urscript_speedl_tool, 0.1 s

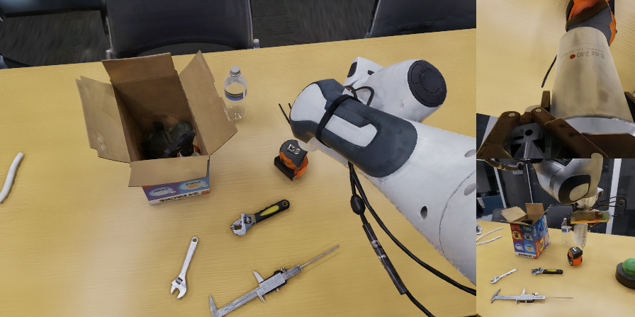R 175 660 440, -24 89 40, -87 -1 -50, 75. Camera 866, 0 89 46, 100 0 0

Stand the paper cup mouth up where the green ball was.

speedl(in_tool([-0.039, 0.106, 0.016, -0.36, 0.02, -0.60]), a=5)
rq_move(37)
